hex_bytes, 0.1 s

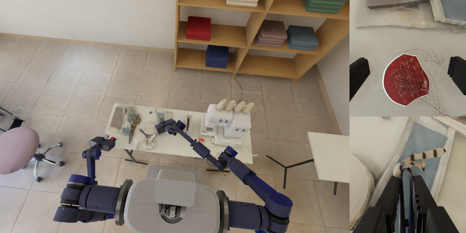R -77 1252 565, -31 75 59, 89 1 46, 11. L -470 1265 433, 19 76 62, 96 -1 -27, 68. Camera 1312, 2 90 44, 100 -2 0

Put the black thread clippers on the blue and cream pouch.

8058027FF7F98057FAFFF8008008008008008002DB
